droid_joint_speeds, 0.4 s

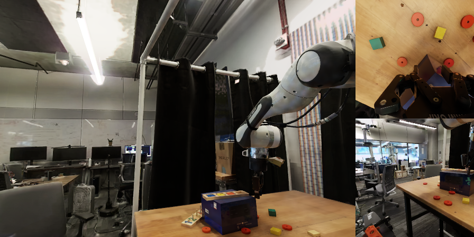R joints 2 9 -21 -117 9 127 -57, 561 -169 129, 5 5 -100, -54 84 1, 50. Camera -66 501 370, 90 -40 15, -40 -92 -3

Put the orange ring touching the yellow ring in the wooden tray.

[-0.13, 0.03, -0.05, -0.25, 0.24, 0.31, -0.40, 0.40]
